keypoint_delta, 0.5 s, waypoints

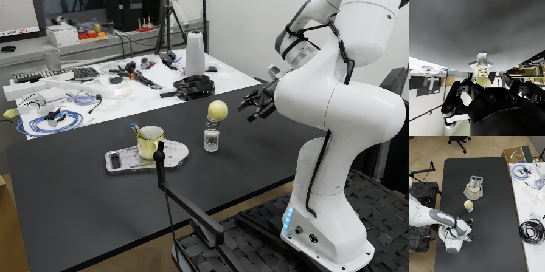R 139 563 1123, -81 53 -26, 31 0 -95, 88. Camera 683, 0 50 87, 100 0 0

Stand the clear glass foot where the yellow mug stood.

R499503501499498504501498496
